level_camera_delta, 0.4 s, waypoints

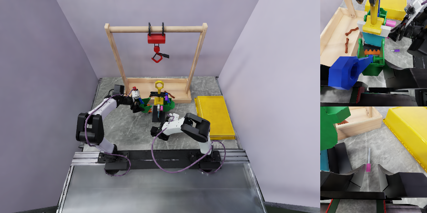R 105 916 427, 43 33 84, 89 -4 -45, 42. L -124 800 507, 91 39 16, 18 -2 -98, 70. Camera 968, 0 85 53, 100 0 0

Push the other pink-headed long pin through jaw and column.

R492486505504500503501 L501496503502501500458
